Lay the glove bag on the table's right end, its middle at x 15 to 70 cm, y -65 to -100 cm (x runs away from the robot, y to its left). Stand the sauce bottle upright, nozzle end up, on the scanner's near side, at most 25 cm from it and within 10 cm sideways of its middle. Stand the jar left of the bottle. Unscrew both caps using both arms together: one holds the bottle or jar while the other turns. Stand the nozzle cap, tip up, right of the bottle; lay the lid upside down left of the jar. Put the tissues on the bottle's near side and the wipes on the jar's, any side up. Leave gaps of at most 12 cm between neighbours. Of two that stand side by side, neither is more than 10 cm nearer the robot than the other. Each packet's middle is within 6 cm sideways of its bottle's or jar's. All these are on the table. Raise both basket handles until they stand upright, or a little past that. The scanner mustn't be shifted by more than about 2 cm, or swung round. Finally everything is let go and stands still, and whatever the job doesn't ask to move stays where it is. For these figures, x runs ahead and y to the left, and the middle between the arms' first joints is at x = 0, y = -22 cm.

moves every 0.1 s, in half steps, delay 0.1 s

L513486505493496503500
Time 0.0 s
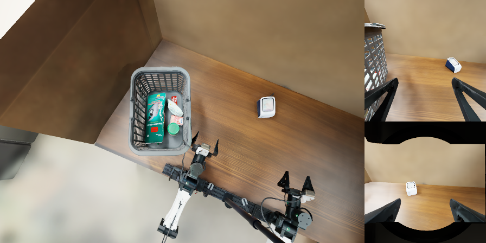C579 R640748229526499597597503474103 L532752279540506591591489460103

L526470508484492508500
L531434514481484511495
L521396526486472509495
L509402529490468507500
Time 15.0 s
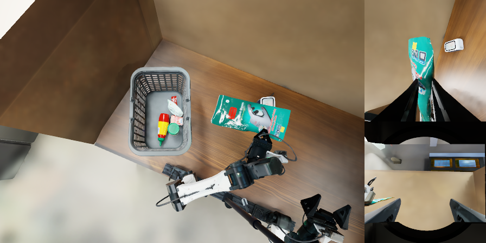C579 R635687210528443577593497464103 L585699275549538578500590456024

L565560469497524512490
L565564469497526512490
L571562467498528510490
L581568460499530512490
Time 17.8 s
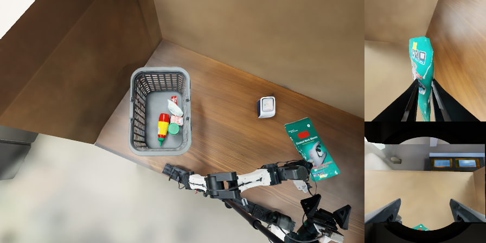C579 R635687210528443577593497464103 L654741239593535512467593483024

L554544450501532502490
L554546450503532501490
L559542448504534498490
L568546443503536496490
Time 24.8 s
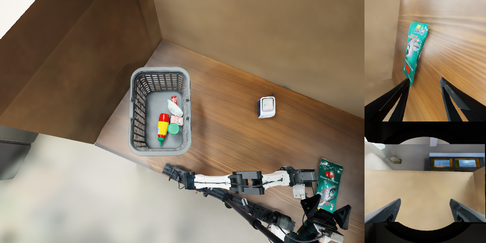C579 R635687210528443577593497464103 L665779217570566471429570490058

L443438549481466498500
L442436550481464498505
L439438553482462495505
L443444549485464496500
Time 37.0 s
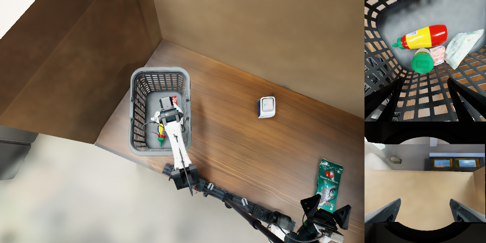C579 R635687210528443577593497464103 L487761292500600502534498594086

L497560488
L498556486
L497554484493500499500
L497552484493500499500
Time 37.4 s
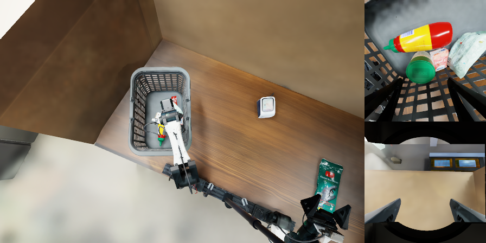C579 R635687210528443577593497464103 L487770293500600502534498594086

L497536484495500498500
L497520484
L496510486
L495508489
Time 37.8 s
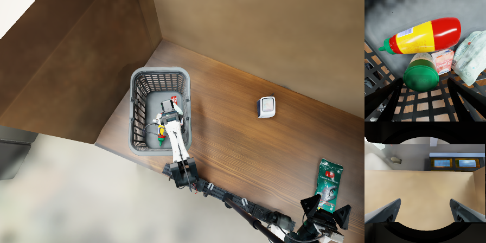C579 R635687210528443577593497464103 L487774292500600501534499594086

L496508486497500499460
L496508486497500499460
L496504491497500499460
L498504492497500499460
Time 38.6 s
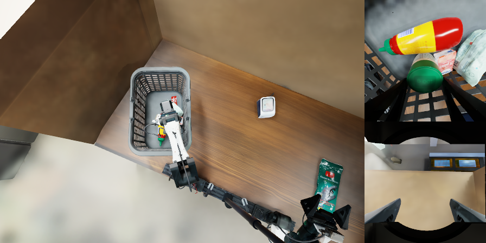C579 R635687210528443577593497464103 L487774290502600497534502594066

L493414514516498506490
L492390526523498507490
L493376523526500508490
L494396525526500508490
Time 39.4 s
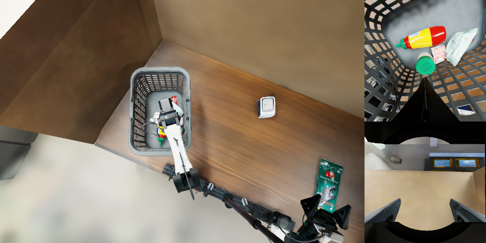C579 R635687210528443577593497464103 L486751291499600506538495593000

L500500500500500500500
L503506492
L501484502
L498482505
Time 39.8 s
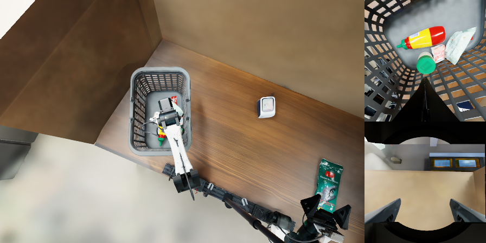C579 R635687210528443577593497464103 L486753290499600504538497592000

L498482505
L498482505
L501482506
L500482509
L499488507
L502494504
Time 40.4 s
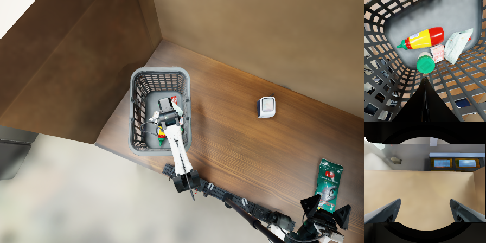C579 R635687210528443577593497464103 L485751291499600505538495592000

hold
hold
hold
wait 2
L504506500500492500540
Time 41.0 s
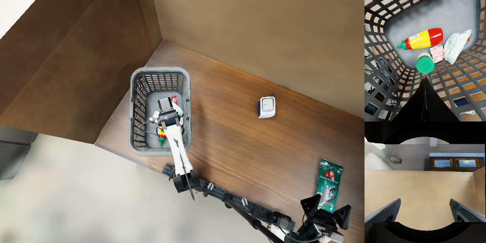C579 R635687210528443577593497464103 L485751291499600506538495593000

L506514499499486498540
L512528497496474497540
L518542491494468496540
L523552492491462495536
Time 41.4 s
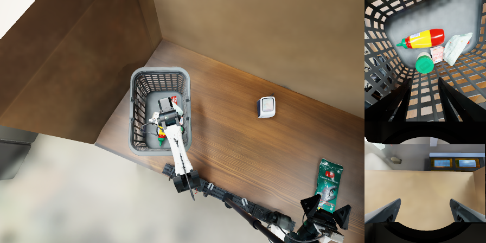C579 R635687210528443577593497464103 L486753291499600505528496596070

L524554489491460495517
L522552490492462497500
L519552489491466495500
L515554490494474496500
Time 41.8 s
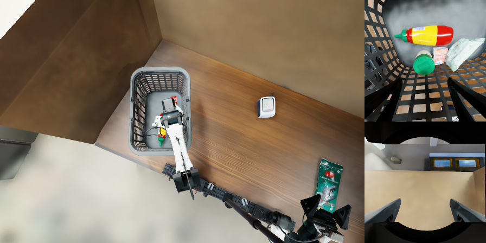C579 R635687210528443577593497464103 L489759290500600502509498600086

L512560492494480496500
L512550488492490497500
L512546488492494497500
L509548491495498498500
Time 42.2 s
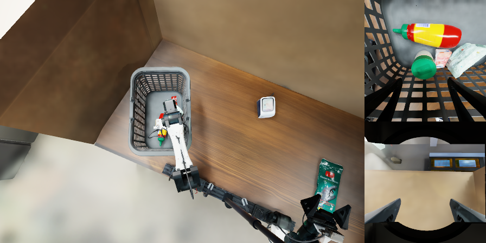C579 R635687210528443577593497464103 L490764290500600502501498600086

L508552489495500498500
L509544487492502497500
L509538487492502497500
L508538489492502497500
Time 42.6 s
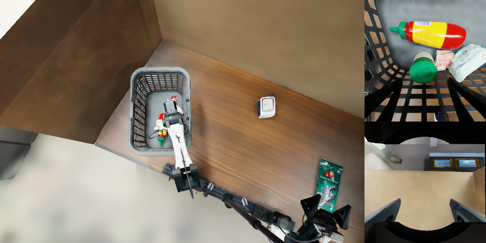C579 R635687210528443577593497464103 L490768290500600503500497600086

L508542489492502497500
L507542488492502497500
L507542488494502496500
L509536487495502498500
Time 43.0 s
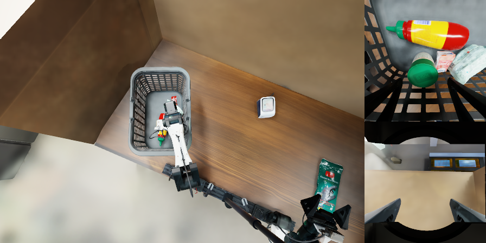C579 R635687210528443577593497464103 L490771291500600502500498600086

L509532487492502497500
L507526488492502497500
L507524488495502498500
L507522488495502498500
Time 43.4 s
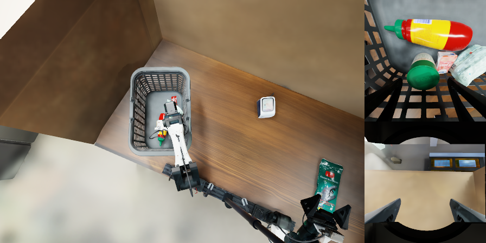C579 R635687210528443577593497464103 L490772290500600502500498600086

L507522488495502498500
L507516492
L505510496
L503508496
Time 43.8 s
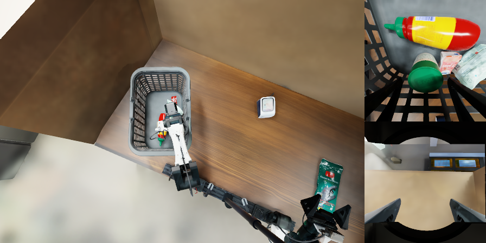C579 R635687210528443577593497464103 L491774289500600500501500600086

L502504499
hold
hold
hold
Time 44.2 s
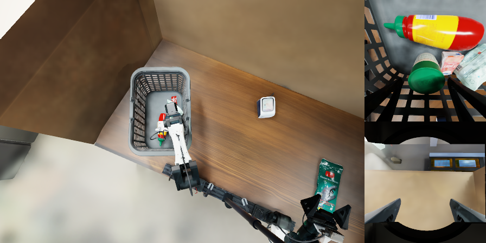C579 R635687210528443577593497464103 L491775289500600500501500600086

hold
L501506502
L502510504
L503510501
L502506499
L500502500499500498460
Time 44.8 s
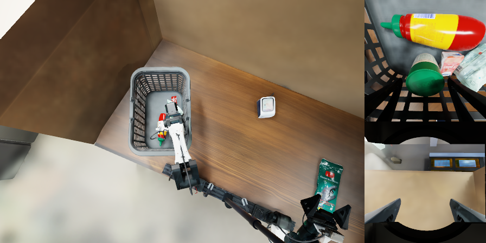C579 R635687210528443577593497464103 L491776289500600500501500600086

L500500500499500498460
L500500500500498500460
L500500500500498500460
L500500500500498500460
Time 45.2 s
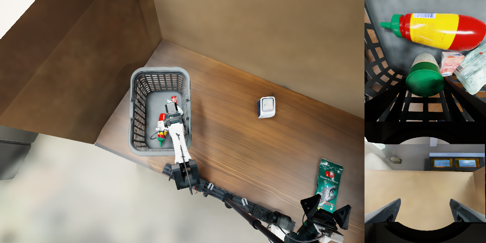C579 R635687210528443577593497464103 L491776290500600500501500600067

L497470499
L496440500503500501490
L494440507507500501490
L490422520515500504490
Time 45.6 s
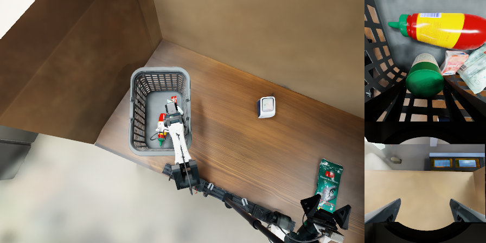C579 R635687210528443577593497464103 L491773288501600496501504600067

L488404517517500503490
L489396519520500504490
L485388520523502507490
L484384514523506507490
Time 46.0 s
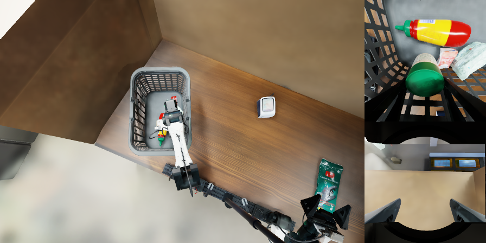C579 R635687210528443577593497464103 L491762289501600498501502600067

L484392512523508507490
L480390514527518511490
L477388513528526513490
L480402509527526514490
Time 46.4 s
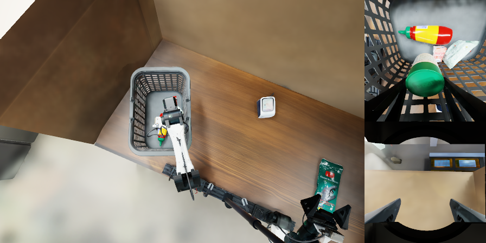C579 R635687210528443577593497464103 L490750291499600505508495600067

L479402508528532518490
L480398505529538519490
L481388507533542524490
L484384508536544525490
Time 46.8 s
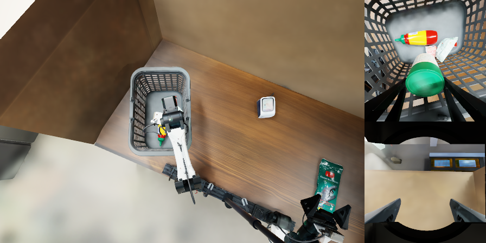C579 R635687210528443577593497464103 L489739293496599517525485596067

L488386503535546528490
L494392501533546527490
L496416497524534522490
L500422496522532523490
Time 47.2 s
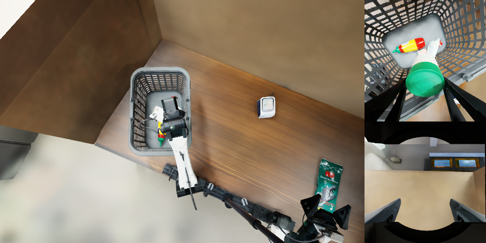C579 R635687210528443577593497464103 L488727295492595530545476586067

L504424494521530521490
L506422495523530520490
L503430492521522517490
L505436491521520517490
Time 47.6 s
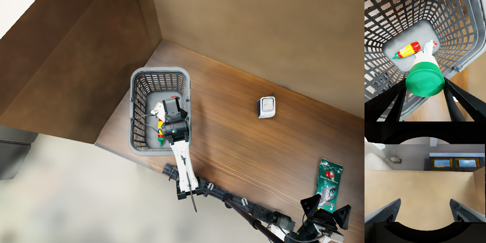C579 R635687210528443577593497464103 L489721296491593536557475578067

L506440490518520516490
L506440490520518515490
L506440490520516515490
L506440490519516513490
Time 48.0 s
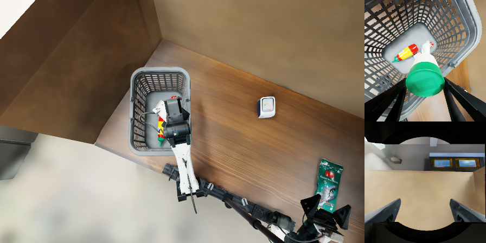C579 R635687210528443577593497464103 L490719296491591540564475572067

L505440491519516513490
L504442489519514513490
L503450488516512510490
L501452488515508508490
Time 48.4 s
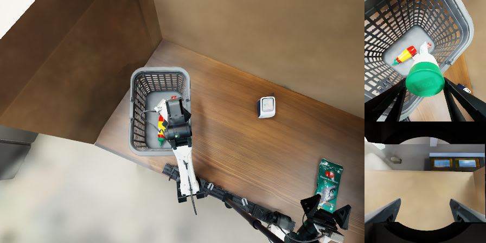C579 R635687210528443577593497464103 L491716297491590543569475568067

L500456487515506508490
L500460487514504507490
L500460487514502507490
L500462487514502507490
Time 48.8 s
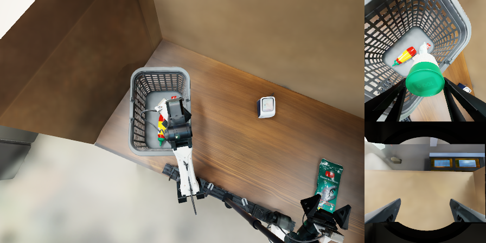C579 R635687210528443577593497464103 L491715297491589544570474566067

L499464489512502506490
L497476495507502506490
L497492499
hold
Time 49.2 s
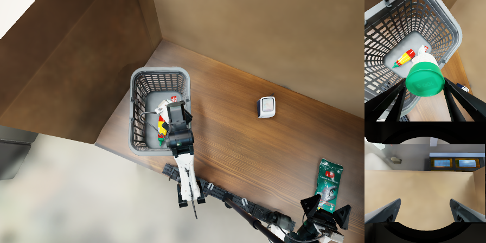C579 R635687210528443577593497464103 L491710295489586549572472564067

L500504500
L500504500
L500504500
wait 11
L512486503504514505490
L527470505510528511490
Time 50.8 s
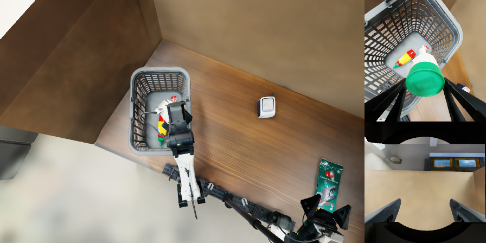C579 R635687210528443577593497464103 L491710295489586549573473563067

L541460507512540516490
L550454507515548517490
L554460506513550518490
L557466504510552517490
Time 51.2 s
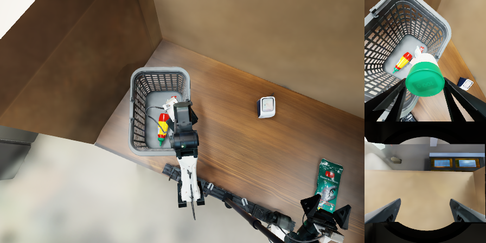C579 R635687210528443577593497464103 L498706297494583555587477544067

L562474504509552518490
L565482502508552516490
L568492503505552515490
L569496505502552514490
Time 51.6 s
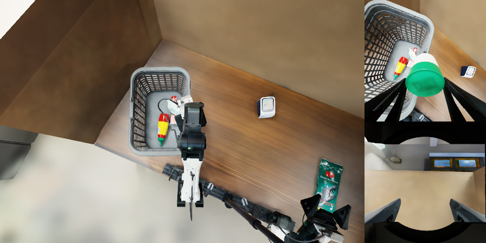C579 R635687210528443577593497464103 L509704297501582557597485519067

L571504506500554513490
L572512508498554514490
L573518505495554513490
L572522503495552513490
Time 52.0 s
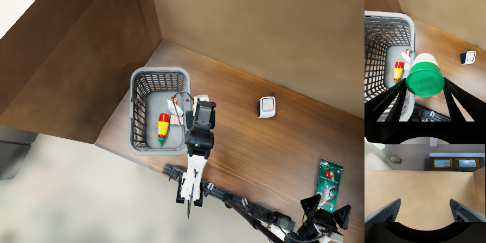C579 R635687210528443577593497464103 L520706298510584554599493492067

L571530504493552512490
L570536502491552513490
L570544502489552514490
L571548500487552515490
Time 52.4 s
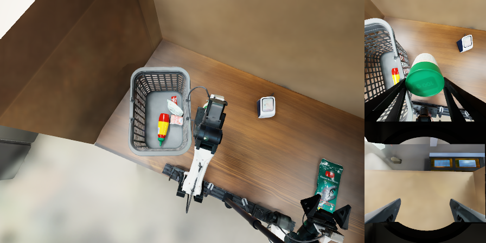C579 R635687210528443577593497464103 L531710299516587547594500466067

R495522522495498503500 L567554497487550515490
R491544542490496502500 L565556496485550516490
R502546541490502502500 L547542497490536511490
R510560549484512503500 L539538499491532509490
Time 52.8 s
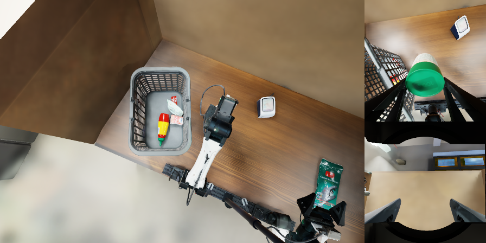C579 R632691214523444580596497471103 L541717299518591537583506445067

R501562553485510505500 L536536496493530508490
R496574562480510505500 L540540496491532509490
R507566552480514505500 L537536498492526506490
R505566548480514505500 L537538498492526506490
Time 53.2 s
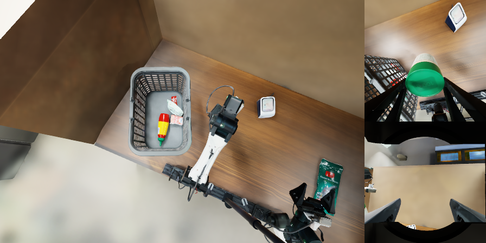C579 R629699223522451584596497472103 L546722298518593531574508433067

R495564546483512506500 L539540497492528506490
R486578555480510505500 L544544499490530507490
R493570545479510503500 L536538501492524506490
R492572544479512503500 L537540498492526506490
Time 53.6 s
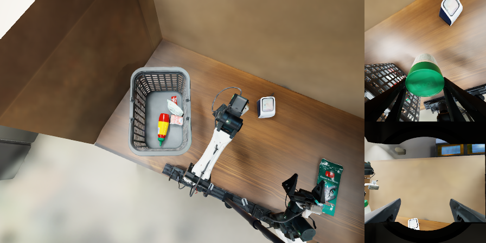C579 R625708231524458587596497472103 L551727298517595526564509424067

R487566542483510506500 L539538497492528506490
R478580552478508506500 L543544497492532506490
R488572539478508504500 L537540498491526504490
R486570535479508503500 L537540498493526503490
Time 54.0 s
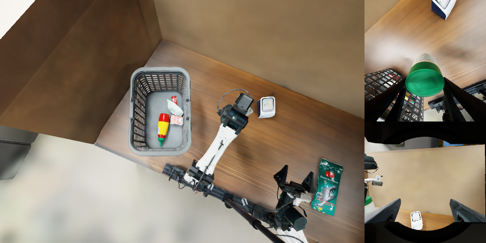C579 R621717239526466590596497471103 L556732298516597521553509416067

R482566533485506505500 L540542496494528505490
R474580543480506505500 L546548494492532506490
R482572533479506503500 L535544495492526506490
R483566530483506506495 L533546495492526506490
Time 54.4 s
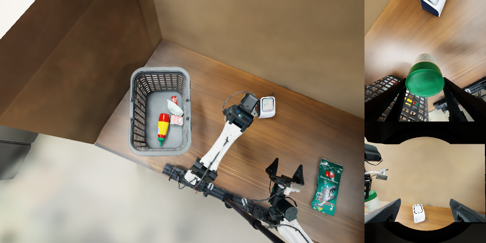C579 R616727247527475593595494471103 L562737298514598516541509409067

R481556529489506510495 L538546495492526506490
R471568538485504511500 L544552495492530506490
R481548529489504510500 L536544496494526505490
R480534532495504513500 L536542496494526505490
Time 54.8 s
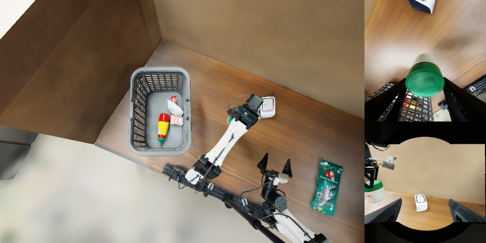C579 R611739252528486595595492471099 L567743297512598512528508404067

R475532536498504514500 L537544494494528505490
R465548543493504514500 L544552495494532505490
R475536532494504512500 L537540498495526503490
R475534532497506512500 L534540497495526504490
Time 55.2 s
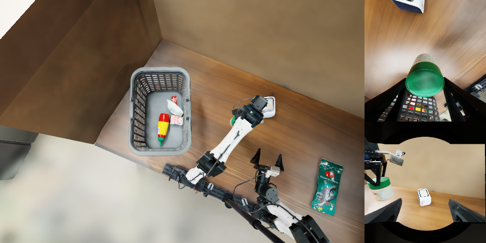C579 R606748258529492595595493471099 L573749296510599508514507401067

R472538533500506513500 L539542497495528504490
R466554540495506513500 L547546497495532504490
R476542529496504511500 L539534499498526501490
R476540529499506512500 L539530504500526500490
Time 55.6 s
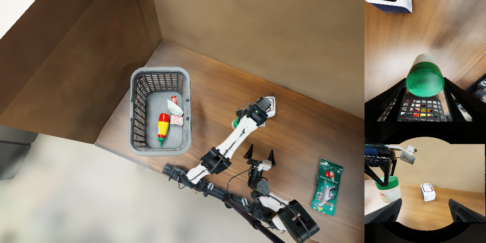C579 R601757263530497595595494470099 L578757295506600503500503400067

R471546532499506512500 L541528503500526500490
R464560537496504511500 L547540502499530503490
R475542527499504512500 L540534501499526503490
R475542527501504511500 L538534502499526503490
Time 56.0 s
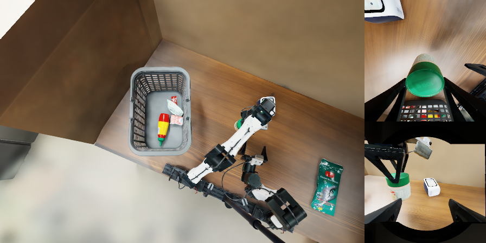C579 R596766269531502595595494469099 L583762294503600501486502401067

R473542528501504511500 L537528504501526502490
R471550527500504509500 L537530504499526503490
R475542523500504509500 L534530502499522503490
R484528517502504508500 L525520501498518501490
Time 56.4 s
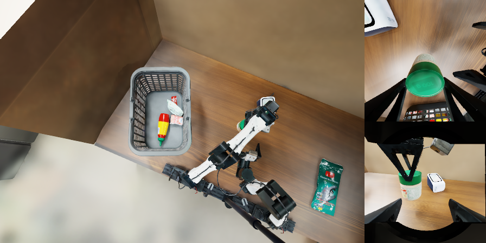C579 R591774273531505595595495469099 L588767294501600500474501403067

R486522513502504508500 L518514500498514501490
R490522511501504506500 L518512500500512500490
R489522510503504505500 L518514500500510500490
R491520509502504504500 L517514499498510501490
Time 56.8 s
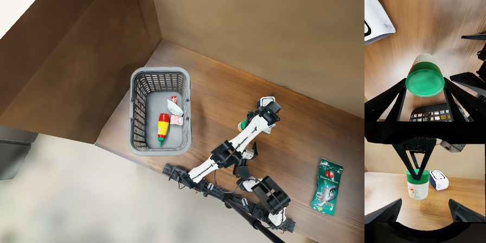C579 R589778275532505595595497468099 L590769294500600500468500405067

R492516506502504504500 L515512499498510501490
R493512508503504505500 L513510500497508499490
R493512508503504505500 L513510500498508501490
R492514506503502505500 L513510498498508501490
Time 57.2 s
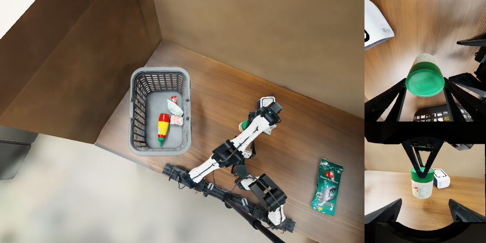C579 R588780276532506594595497468099 L592771295500600500465500406067

R495510504 L510510498
R496506502 L507506497
R498500501503502505500 L506504499
R499500503503502505500 L504504500
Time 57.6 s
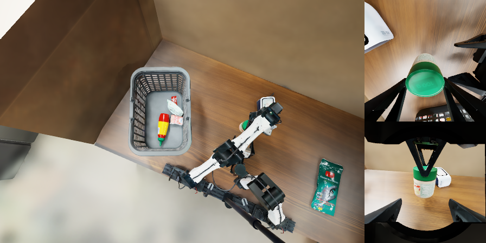C579 R587782276532506594595497468099 L593772294499600500463500407067

R498498501503502505500 L504504500
L504504500
L504504500
L504502498
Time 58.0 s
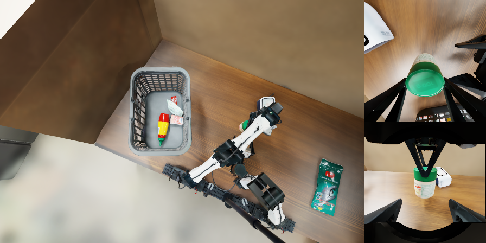C579 R587781276532506594595499468099 L593772295499600500462500407067

hold
hold
hold
hold
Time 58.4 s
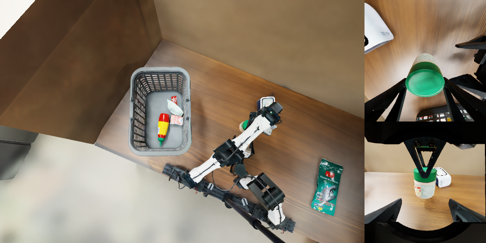C579 R587781276533506594594500467099 L593772294499600500462500407067

hold
R505510520501500497500
R513516541505500497500
R520520557505500496500
R528516564506500495500
R529508566506498495500
